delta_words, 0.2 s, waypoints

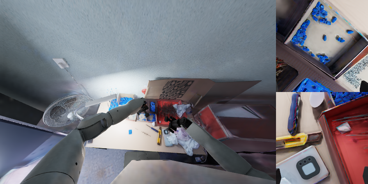R 294 847 226, -38 91 16, 41 1 91, 89. L 42 864 373, 1 100 0, -84 1 -55, 89. Base. Camera 984, 0 80 60, 100 0 0

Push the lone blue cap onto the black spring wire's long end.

R tipaway 0 L right 0 close 3 B500500500
